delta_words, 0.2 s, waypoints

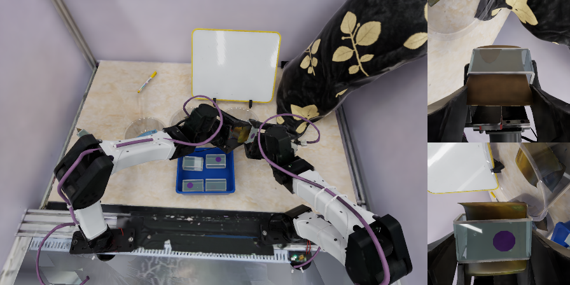R 124 713 438, -14 52 84, -21 81 -54, 75. L 90 697 424, 71 50 50, 24 -83 50, 68. Camera 864, 0 87 49, 100 0 0

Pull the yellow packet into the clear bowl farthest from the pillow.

R right 9 down 5 away 6 cw 2 tipright 2 close 40 L left 17 up 14 near 12 tipaway 0 close 3
